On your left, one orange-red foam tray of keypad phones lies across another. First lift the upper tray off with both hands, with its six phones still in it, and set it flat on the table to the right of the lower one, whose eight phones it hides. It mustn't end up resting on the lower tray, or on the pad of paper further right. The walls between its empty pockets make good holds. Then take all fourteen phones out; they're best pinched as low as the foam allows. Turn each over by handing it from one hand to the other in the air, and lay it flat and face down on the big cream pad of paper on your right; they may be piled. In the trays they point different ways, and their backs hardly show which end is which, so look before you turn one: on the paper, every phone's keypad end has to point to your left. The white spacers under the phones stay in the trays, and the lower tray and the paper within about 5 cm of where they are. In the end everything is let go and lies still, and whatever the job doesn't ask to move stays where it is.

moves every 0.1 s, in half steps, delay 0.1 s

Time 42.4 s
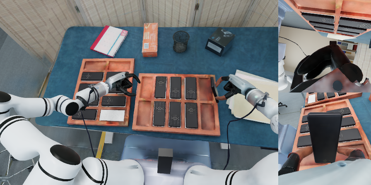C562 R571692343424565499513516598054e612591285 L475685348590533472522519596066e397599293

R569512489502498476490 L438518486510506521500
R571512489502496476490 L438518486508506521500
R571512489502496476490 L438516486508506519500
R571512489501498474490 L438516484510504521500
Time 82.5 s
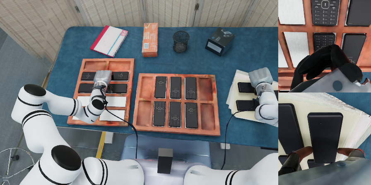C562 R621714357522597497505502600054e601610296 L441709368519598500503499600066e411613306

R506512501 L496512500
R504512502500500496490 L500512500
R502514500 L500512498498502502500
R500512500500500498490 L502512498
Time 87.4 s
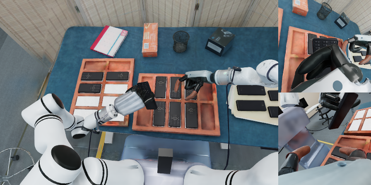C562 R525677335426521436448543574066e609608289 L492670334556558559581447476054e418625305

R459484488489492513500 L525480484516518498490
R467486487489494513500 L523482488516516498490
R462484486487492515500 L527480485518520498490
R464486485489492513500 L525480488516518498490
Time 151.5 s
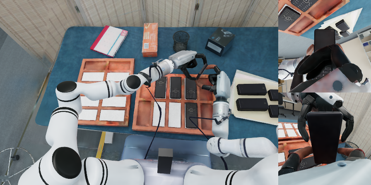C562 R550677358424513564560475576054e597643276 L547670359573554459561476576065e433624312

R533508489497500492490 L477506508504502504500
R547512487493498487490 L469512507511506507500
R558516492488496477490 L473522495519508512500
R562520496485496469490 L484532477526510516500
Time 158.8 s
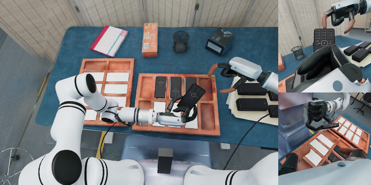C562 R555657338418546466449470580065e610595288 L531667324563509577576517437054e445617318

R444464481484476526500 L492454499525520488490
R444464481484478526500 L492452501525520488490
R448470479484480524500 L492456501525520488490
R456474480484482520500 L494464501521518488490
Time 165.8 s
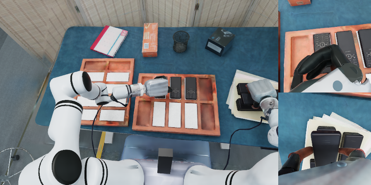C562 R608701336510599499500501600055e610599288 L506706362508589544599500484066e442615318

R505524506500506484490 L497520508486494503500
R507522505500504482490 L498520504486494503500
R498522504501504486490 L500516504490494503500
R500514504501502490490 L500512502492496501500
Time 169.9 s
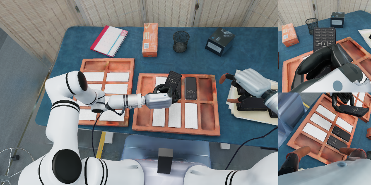C562 R567668334434575499463469587065e613587281 L516680344542544579586508449054e439614318

R454458500492474521500 L519454466529522489490
R452458501490474521500 L519454468531522487490
R452458499490474523500 L521452466531522485490
R452460501490474521500 L521454466529522485490
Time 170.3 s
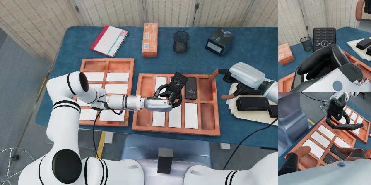C562 R557659334424561480453468583065e610585286 L520671338558522579578514439054e440615318

R450460499486474521500 L521452466529522485490
R447458497486476523500 L521452466531522485490
R447462493484476524500 L521452466529522485490
R451468489484478522500 L519456470527520485490
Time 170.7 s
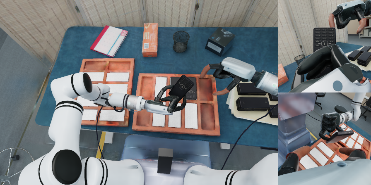C562 R547650332419543459445470578065e607587291 L524661331570499571570521431054e443616318

R457476490486482519500 L518462476525518486490
R469484491489486513500 L512474483519512488490
R475490490491488511500 L513478487515510490490
R479492488491490511500 L513480489513510491490
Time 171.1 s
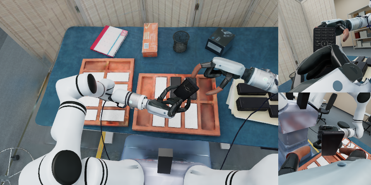C562 R540647330420529447440471575065e604591295 L526656327576483562565526428054e445617318

R479496488491492511500 L511480491513510491490
R485496493495494509500 L507486491509508493490
R487496493496496504500 L508488495506504495490
R489496491 L510490499
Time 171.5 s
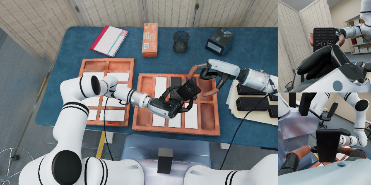C562 R537646328421522443439471573065e603594296 L528653326578476557562528427054e448619318

R487498489498498502500 L512490501504502498490
R491498493 L510492503
R493500495 L508496503
R492500497 L506498503
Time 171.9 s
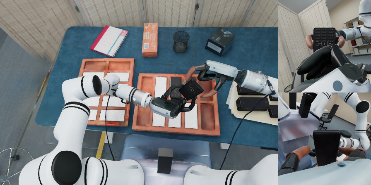C562 R535646327421521442438471573065e602593296 L530652326579474556562529427054e449619318

R494500499500500500490 L504498502
R498498500500500502490 L502496502
L502496500
L502496500
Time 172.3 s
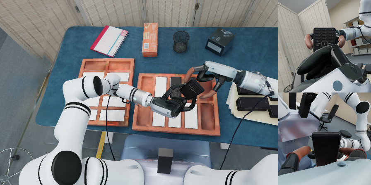C562 R534646326421521442438471573063e602593296 L530652326579474556562529427054e449619317

hold
hold
hold
R500500500500500500473
R500500500500500500473
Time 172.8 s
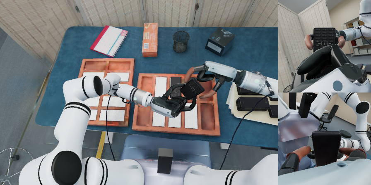C562 R534646326421520442438470573054e602593296 L531652326579474556562528427054e449619317

R500500500500500500485
R500500500500500500485
R500500500500500498485
hold
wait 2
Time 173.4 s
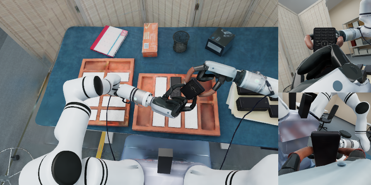C562 R534645326421521442438470573054e602593296 L531652326579474556562528427054e449619317

hold
L500500500500500500524
L500500500500500500524
L500500500500500500512
L500500500500500500505
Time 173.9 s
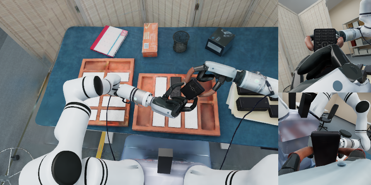C562 R534646327421521442438471573054e602593296 L531652326579474556562528427065e449619317

hold
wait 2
R507500505 L494500497
R515502511 L489500491
R532514521506504495490 L479510490494498503500
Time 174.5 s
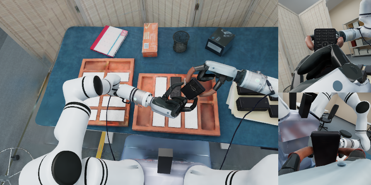C562 R536646327422521441438471573054e603594296 L530651326578473556562528427065e448619318

R547524526509508491490 L471518491489494507500
R555532527515514485490 L476532504483488512500
R557536525520518480490 L486540517477484514500
R556538523520520476490 L494542525473482515500
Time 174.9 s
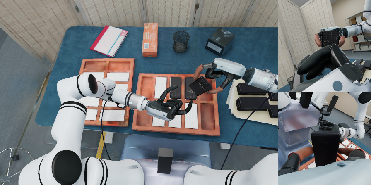C562 R546652332420535451441469574054e605595294 L525657326575486564566523428066e445617318

R556538521518522476490 L497540528473482515500
R556538521516524476490 L497540530475482514500
R558540520516526476490 L497540530475482514500
R556538521516526476490 L499540530475482514500
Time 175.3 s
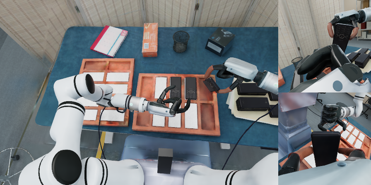C562 R557660337422556471447467579054e609593289 L525665332567507574572517433066e443617318

R556538519514526479490 L499540530473482513500
R556538519512526479490 L499540528473482513500
R556540519510528477490 L501538528475482512500
R554538519508528477490 L501538530475482510500
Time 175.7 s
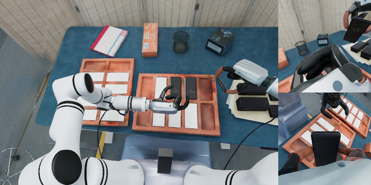C562 R569668341430571492456467584054e612592285 L525674338555528579579511440066e443616318

R554538519508528477490 L501536530475480510500
R554538519506528475490 L501538528473480511500
R554538519504528476490 L501538528473482511500
R554538519502528476490 L501538532475482510500
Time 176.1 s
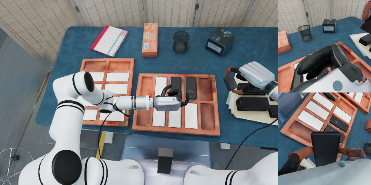C562 R580676346446584509467469589054e614592282 L525682344541547578586507450066e444615318

R552540519500528478490 L501538530473482509500
R550540517498528476490 L501538528473482509500
R550540517497526474490 L503538526473482509500
R548540517496526476490 L503538526473482509500
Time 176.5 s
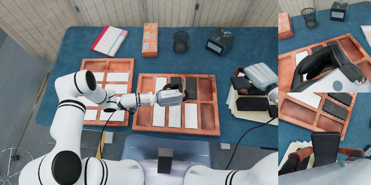C562 R593684350467593518480474594054e614593282 L525690350528565571592503461066e446614319

R548540519494524477490 L503538528473482507500
R546540520490522475490 L503540528473484507500
R546538520489522473490 L503540528473484507500
R544540520489520473490 L501540526473484507500
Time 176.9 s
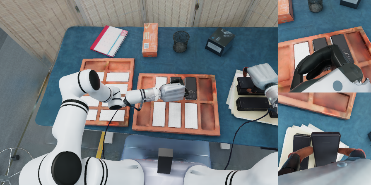C562 R604691354491598517492482598055e612596286 L525698356516580558596500473066e449614319

R542546518487518473490 L500540524473484507500
R521528512492510485490 L501524514484492506500
R515526511491508487490 L503520510486492503500
R523532512488510479490 L503526510480490504500
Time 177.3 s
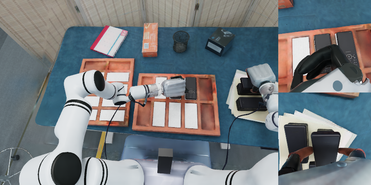C562 R611698356508599509499491600055e607600292 L525704360509588546598500482066e452615319

R517530510490508483490 L501524510484492504500
R507528505493506487490 L501520506486494503500
R506528503490506485490 L500522502484494504500
R502524504491504487490 L500516502488494503500
